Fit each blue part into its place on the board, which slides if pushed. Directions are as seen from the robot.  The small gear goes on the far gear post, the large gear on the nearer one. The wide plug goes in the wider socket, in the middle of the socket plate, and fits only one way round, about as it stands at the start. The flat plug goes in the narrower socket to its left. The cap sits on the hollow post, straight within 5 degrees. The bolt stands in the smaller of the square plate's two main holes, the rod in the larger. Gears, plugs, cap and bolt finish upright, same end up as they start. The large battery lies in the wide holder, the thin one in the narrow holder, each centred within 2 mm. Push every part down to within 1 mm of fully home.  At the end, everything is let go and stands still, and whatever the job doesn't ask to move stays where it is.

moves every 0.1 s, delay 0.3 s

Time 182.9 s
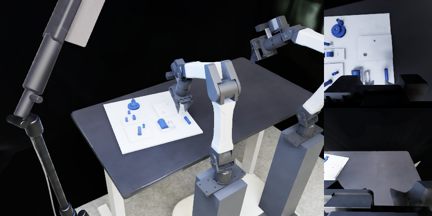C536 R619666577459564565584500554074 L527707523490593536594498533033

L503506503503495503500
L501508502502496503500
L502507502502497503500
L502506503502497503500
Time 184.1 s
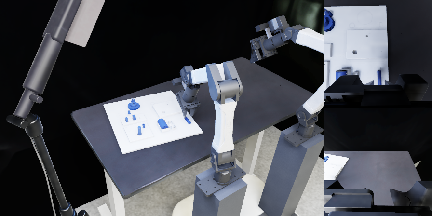C536 R619666577459564565584500554074 L532715524487592538593498537033

L501501499
L501502498
L500501498
L500501498
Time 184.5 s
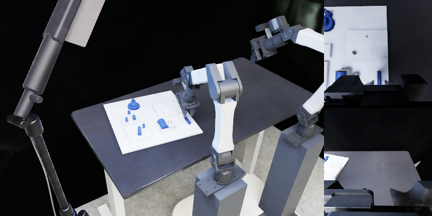C536 R619666577459564565584500554074 L532715525486591538593499537033

hold
hold
hold
L499501501
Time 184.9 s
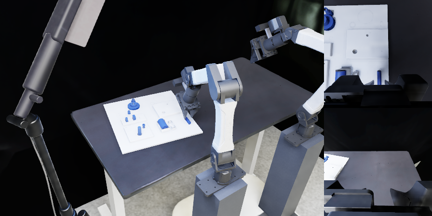C536 R619666577459564565584500554074 L532715524485591537592499538033

L498503502
L498505503
L497508504
L497508504
L497508503
L498506502
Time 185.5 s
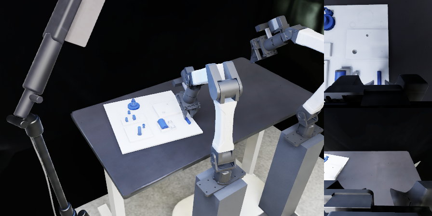C536 R619666577459564565584500554074 L532716525485592537592500538033

L498504501
L498503501
L498502501
L498502501
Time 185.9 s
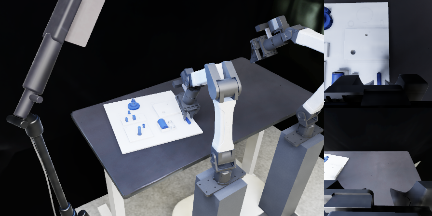C536 R619666577459564565584500554074 L532718525485592537592500538033

L498502500
L498501500
hold
hold
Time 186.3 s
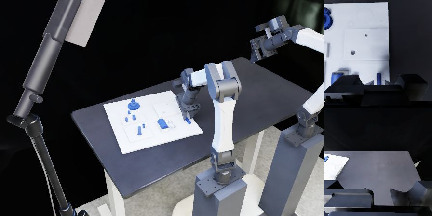C536 R619666577459564565584500554074 L532718526485591538592499538033

hold
L500500500500501500467
L500500500500501500467
L500500500500500500481
L500500500500500500490
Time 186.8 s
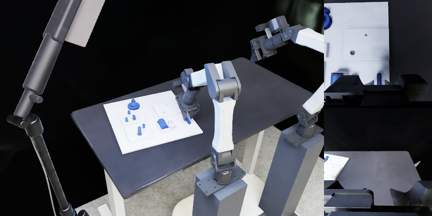C536 R619666577459564565584500554074 L532718526485592537593500538019

L500500500500500500490
L500500500500500500490
L499489499499500500490
L497477499
L485472492496500499490
L473469487496500498490
L476476486496500498490
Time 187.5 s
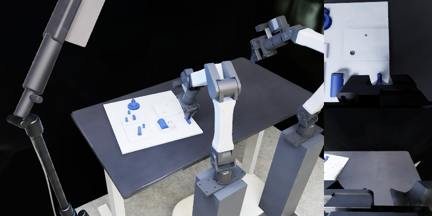C536 R619666577459564565584500554074 L532718525485592536593500537011

L476486480494502497490
L480492479493504496490
L481494481494504496490
L481498484495503497490
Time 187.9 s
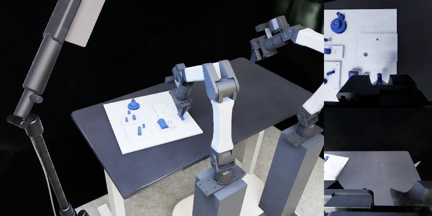C536 R619666577459564565584500554074 L522711522484593534591501541011

L484501486496503497490
L489502490496504497490
L492500494497503497490
L496500498499503498490
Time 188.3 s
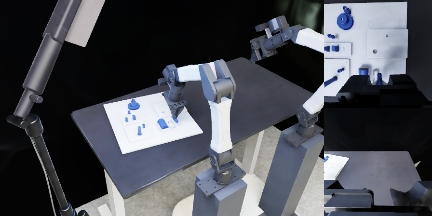C536 R619666577459564565584500554074 L515712517487595529592501539011

L499501500
hold
L501502501
L501504501
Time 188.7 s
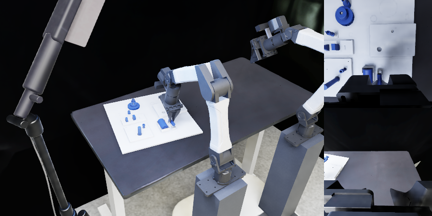C536 R619666577459564565584500554074 L512713515489596526593501537011

L501505501
L501506500
L501505500
L501504501
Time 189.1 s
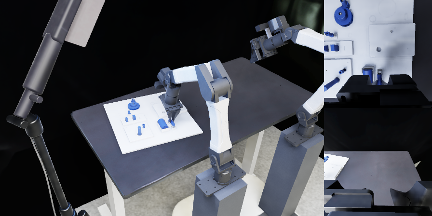C536 R619666577459564565584500554074 L512714516489596527593501536011

L501503501
L501503500
L502503500
L502502500
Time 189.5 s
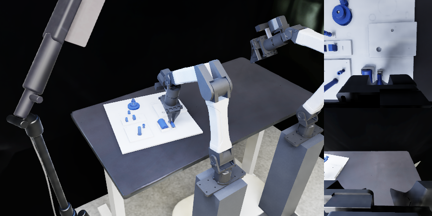C536 R619666577459564565584500554074 L512715516489596527593501536011

hold
hold
L500501504501500500490
L499500509503500501490
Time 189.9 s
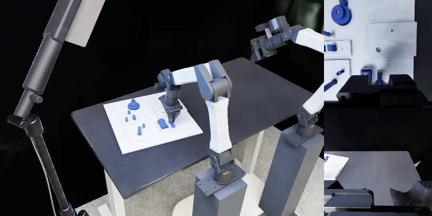C536 R619666577459564565584500554074 L512716516489596527593500536011

L496498513504500501490
L494496516505500502490
L494495515506500503490
L494492515507500504490
L494491513509500505490
L494492512511500505490
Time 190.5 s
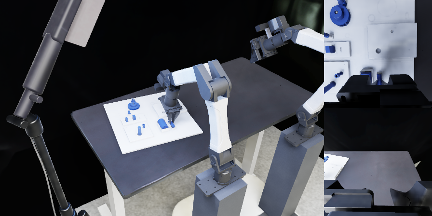C536 R619666577459564565584500554074 L512717517490596528593500536011

L495492510512500506490
L496491508513500505490
L498493506510500504490
L499495504507500502490
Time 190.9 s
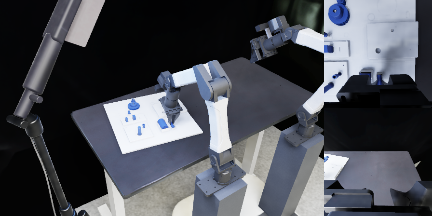C536 R619666577459564565584500554074 L512718517488594531593500536011

L501497502505500501490
L501498501504500501490
L502500500503500500490
L502501499
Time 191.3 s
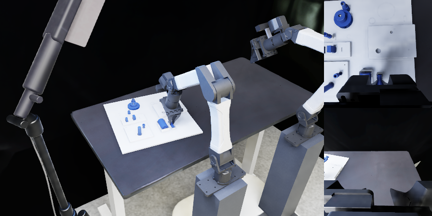C536 R619666577459564565584500554074 L512718517486592535593500536011

L503503498500500499490
L503503498
L503503498
L503503498
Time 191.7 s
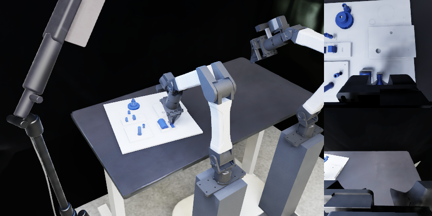C536 R619666577459564565584500554074 L512718517485592537593500536011

L502503498
L502503498
L503503498
L503503498
L503503498
L501501499
L500499499500500500490
L500498499500500500514
L501497499500500500512
L501493499500500500512
L496489498
L496484498499499502527
L496478498499499502527
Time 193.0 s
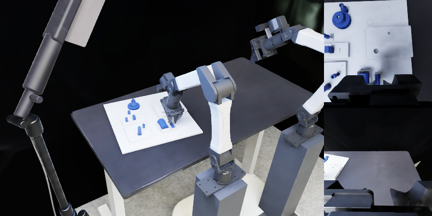C536 R619666577459564565584500554074 L514718517488592538594498535023

L496465498499499502516
L493454497500499503500
L492446494501499504500
L494445488501499504500
